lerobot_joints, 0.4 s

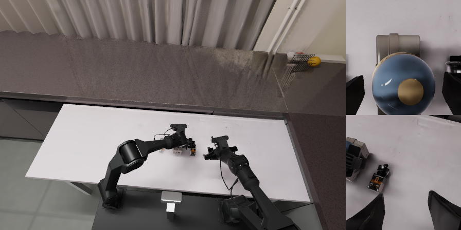R joints 18 53 -33 1 31 -2, 243 -192 175, 62 24 -75, 36 -93 1, 47. L joints -57 117 -82 20 49 -65, 306 -19 68, 35 -1 -94, -2 -100 0, 89. Camera -164 -8 1015, 57 4 -82, 9 -100 2
{"right_j1.pos": 17.8, "right_j2.pos": 53.4, "right_j3.pos": -32.6, "right_j4.pos": 0.6, "right_j5.pos": 30.8, "right_j6.pos": -1.6, "right_grip.pos": 47, "left_j1.pos": -57.5, "left_j2.pos": 116.6, "left_j3.pos": -81.7, "left_j4.pos": 19.7, "left_j5.pos": 49.4, "left_j6.pos": -64.7, "left_grip.pos": 90}

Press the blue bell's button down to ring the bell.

{"right_j1.pos": 17.8, "right_j2.pos": 53.4, "right_j3.pos": -32.6, "right_j4.pos": 0.6, "right_j5.pos": 30.8, "right_j6.pos": -1.6, "right_grip.pos": 48, "left_j1.pos": -56.7, "left_j2.pos": 115.9, "left_j3.pos": -81.4, "left_j4.pos": 19.1, "left_j5.pos": 50.5, "left_j6.pos": -64.8, "left_grip.pos": 56}
